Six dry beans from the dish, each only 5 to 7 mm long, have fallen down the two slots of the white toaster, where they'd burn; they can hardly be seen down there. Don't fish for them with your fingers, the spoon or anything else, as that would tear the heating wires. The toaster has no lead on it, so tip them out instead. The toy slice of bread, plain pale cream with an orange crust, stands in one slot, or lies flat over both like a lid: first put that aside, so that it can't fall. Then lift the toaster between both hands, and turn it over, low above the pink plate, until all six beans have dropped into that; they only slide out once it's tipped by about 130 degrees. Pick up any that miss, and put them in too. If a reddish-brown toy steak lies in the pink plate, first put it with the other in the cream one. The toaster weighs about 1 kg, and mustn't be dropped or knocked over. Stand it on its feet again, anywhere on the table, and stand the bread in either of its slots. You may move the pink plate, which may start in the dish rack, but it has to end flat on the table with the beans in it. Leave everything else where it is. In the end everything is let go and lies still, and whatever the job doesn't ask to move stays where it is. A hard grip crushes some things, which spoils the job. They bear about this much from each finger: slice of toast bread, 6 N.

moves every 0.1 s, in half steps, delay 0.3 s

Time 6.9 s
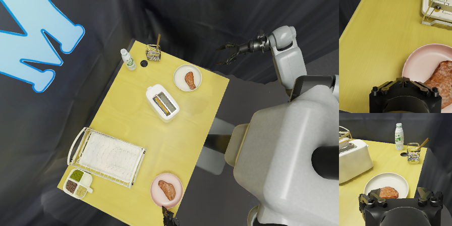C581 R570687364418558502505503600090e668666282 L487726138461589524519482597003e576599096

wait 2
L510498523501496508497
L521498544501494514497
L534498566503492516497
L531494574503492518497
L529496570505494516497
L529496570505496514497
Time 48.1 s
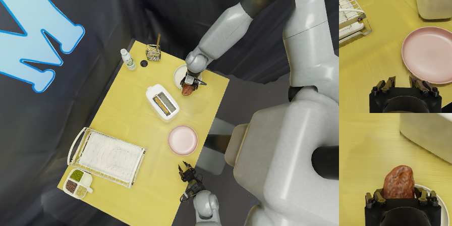C581 R533721326503599490406506534071e577568354 L518720204468586540579501561035e534600104

R488502529500504496500
R490502529500504494500
R490500529
R488500531500502496500
R490500531500502494500
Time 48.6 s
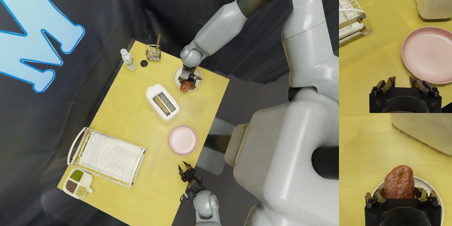C581 R531721333507599490408510537071e575569354 L518720204468586540579501561035e534600104

R488500533500502494500
R488500531500502496500
R490500529502504496500
R492504528
R490508527500502496500e492520503
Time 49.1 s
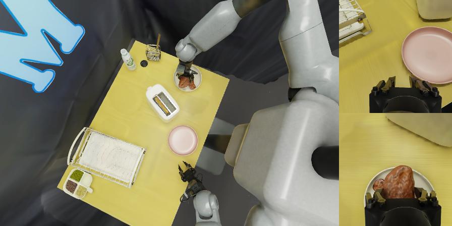C581 R528721340511599490409514538071e573570353 L518720204468586540579501561035e534600104

R492510530498502494500
R486510525
R488510525500502498500
R491508517500502496500
R491512509
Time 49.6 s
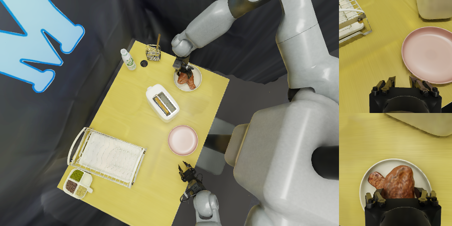C581 R527722347515598489410518540071e571573353 L518720204468586540579501561035e534600104

R492516503
R494518500
R494518500
R494516500
R494514500
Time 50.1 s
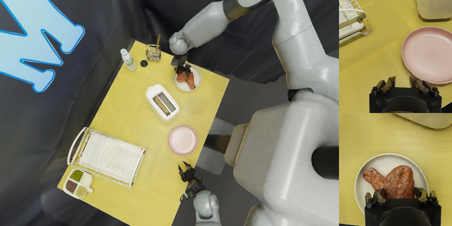C581 R526724351517598489411520541071e569576352 L518720204468586540579501561035e534600104

R494512500
R494510500
R494510498
R494510498
R494512498
